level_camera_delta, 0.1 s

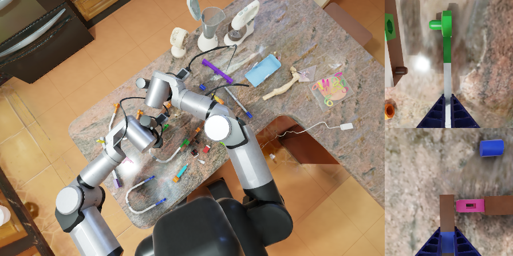R -60 903 330, 23 91 36, 77 5 -63, 14. L -171 912 108, 7 99 9, 78 0 -63, 8. Camera 960, 0 99 17, 100 0 0

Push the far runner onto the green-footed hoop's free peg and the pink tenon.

R502509501500500500486 L500500500500500500492
